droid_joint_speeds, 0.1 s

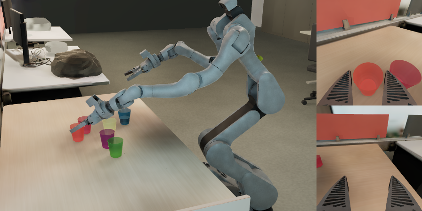R joints -73 -22 38 -130 22 -55 26, 531 -450 191, 88 6 -47, 7 -100 0, 119. L joints 10 9 22 -52 -12 31 -17, 822 84 75, 74 -36 -57, -43 -90 1, 94. Base. Camera 625 1957 865, -12 -93 -34, -99 12 0

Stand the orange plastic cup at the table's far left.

[0.00, 0.00, 0.00, 0.00, 0.00, 0.00, 0.00, 0.01, 0.00, 0.00, 0.01, -0.02, 0.00, 0.02, 0.01, 0.38, 0.000, 0.000, 0.00]
